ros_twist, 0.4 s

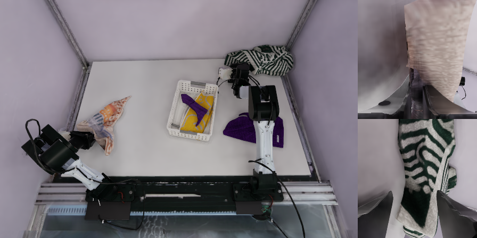R 666 -344 33, 93 -9 -34, 34 -3 94, 54. L 272 416 29, 82 -25 -52, 50 -13 86, 8. Camera -182 -7 953, 50 2 -87, 0 -100 -3

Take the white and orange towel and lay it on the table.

right_twist: {linear: {x: 0.052, y: -0.003, z: 0.001}, angular: {x: -0.01, y: 0.00, z: 0.00}}
right_gripper: {position: 0.055}
left_twist: {linear: {x: 0.000, y: 0.000, z: -0.001}, angular: {x: 0.00, y: 0.01, z: 0.00}}
left_gripper: {position: 0.035}
